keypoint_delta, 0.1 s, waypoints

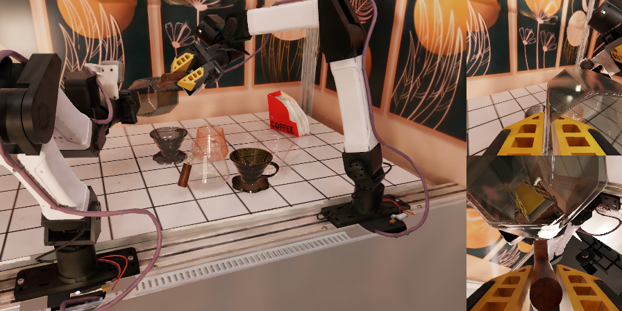R -122 188 890, -69 25 -68, 61 71 -35, 21. L -232 234 885, 26 -8 96, 96 -8 -26, 4. Camera 467, 0 39 92, 100 -1 0

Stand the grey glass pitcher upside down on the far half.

R500498500512518495487488510 L500500500537498489465504510
